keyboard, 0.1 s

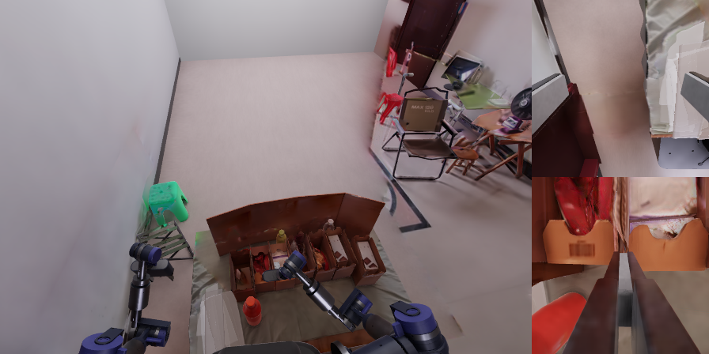R 27 1246 477, -11 94 34, 99 6 16, 0. L -530 1179 438, -1 100 1, 100 1 5, 90. Camera 1464, -1 73 69, 100 2 0

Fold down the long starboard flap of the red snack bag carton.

R> d1 s1
